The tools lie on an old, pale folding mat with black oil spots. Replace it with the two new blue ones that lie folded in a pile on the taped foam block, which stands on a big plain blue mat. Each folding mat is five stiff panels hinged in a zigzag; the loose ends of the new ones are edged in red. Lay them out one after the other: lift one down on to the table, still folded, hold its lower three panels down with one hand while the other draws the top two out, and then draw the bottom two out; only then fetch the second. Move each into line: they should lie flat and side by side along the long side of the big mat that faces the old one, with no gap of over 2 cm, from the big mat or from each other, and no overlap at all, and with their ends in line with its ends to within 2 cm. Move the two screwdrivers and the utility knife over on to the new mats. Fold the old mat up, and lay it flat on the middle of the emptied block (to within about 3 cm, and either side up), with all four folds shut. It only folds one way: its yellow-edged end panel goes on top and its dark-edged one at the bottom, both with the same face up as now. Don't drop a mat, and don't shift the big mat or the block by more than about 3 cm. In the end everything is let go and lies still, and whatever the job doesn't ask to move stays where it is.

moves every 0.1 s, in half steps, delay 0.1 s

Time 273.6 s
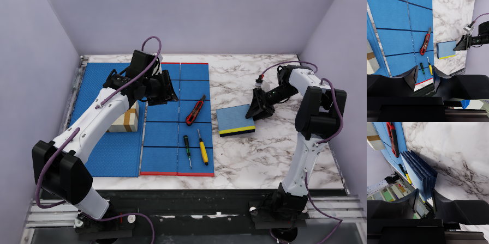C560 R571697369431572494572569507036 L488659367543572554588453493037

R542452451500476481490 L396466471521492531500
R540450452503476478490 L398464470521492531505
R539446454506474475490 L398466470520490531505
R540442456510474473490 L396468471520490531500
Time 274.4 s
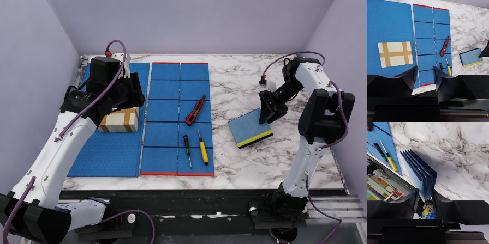C560 R582691361453587483583550525036 L460648360522565573597477491042

R495462462508486480490 L431480478512494523506
R495462462508488480490 L429480479513494525506
R493460458508488476490 L410478475514492527505
R495462468510492481490 L428476481512494521500
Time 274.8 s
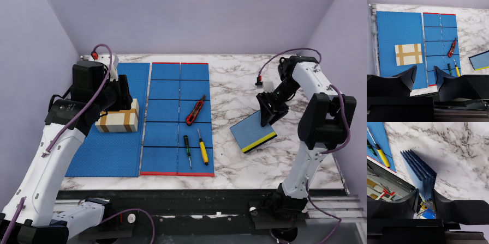C560 R582688357465592482586539534036 L450644357514561578599488492048

R486462467513494476490 L434472481514494521500
R480460462515496469490 L438478482512496521500
R471458459520498461490 L452488485508496516500
R463456462524500455490 L467490491506498511500
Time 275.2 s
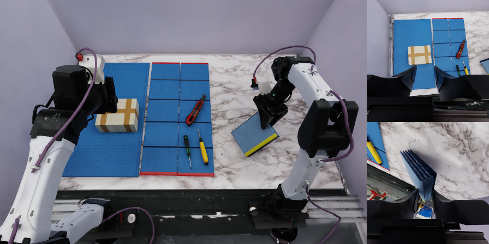C560 R580685353479597485587525542036 L440640354506556583600498495048

R462460465526504453490 L489492498504500505500
R465466468526510453490
R466472470527512452490
R466476470527514452490
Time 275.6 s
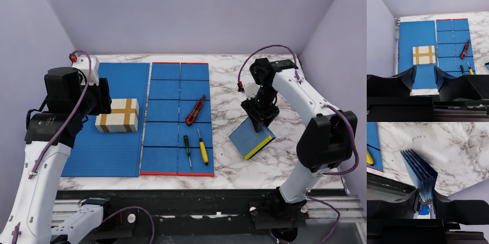C560 R572680348502600494587501550036 L437639353503554584600501496048

R466476470529514451490
R468480471531516451490
R473484471530516453490
R481490471525518457490
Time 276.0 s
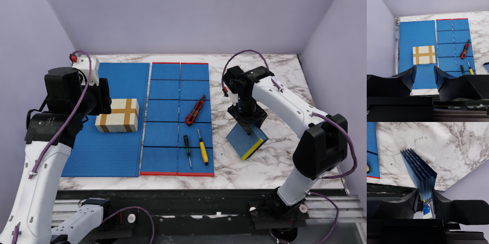C560 R563678345525597507583475550036 L437639353503554584600501495048

R491492474521518463490
R505496479513516472490
R508496482512514474490
R507494485512512479490
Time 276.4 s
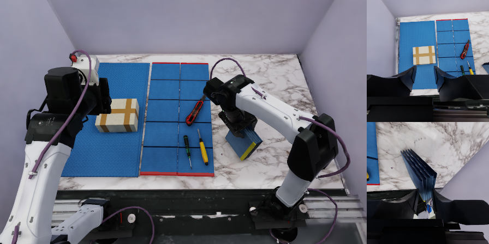C560 R559678343539591515579459545036 L437639353503554584600501495048

R503494484511510477490
R498494482509508478490
R497494484510508480490
R497494484510508481490
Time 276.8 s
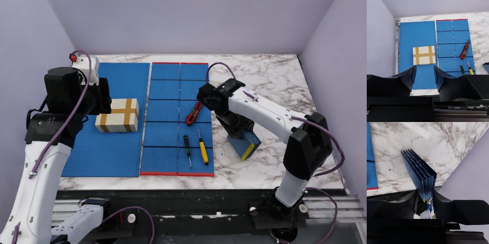C560 R557678342547586518576450542035 L437639353503554584600501495048

R500492489508508487490
R506492492506508492490
R508494493504508494490
R508494493503508497490
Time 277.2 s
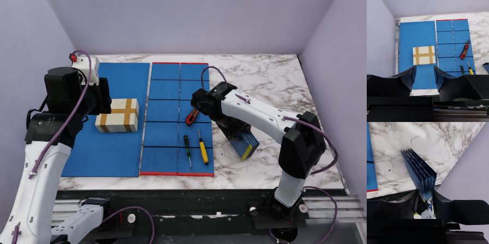C560 R556678341552583520573445540035 L437639353503554584600501495048

R508494493503506497490
R509494495503506497490
R509494495502504495490
R507494495
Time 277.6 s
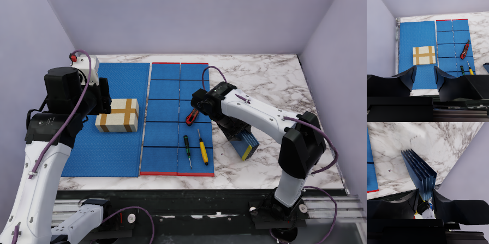C560 R556678341552583520574444538035 L437639353503554584600501495048

R508494497
R508496497
R506496500
R504496499
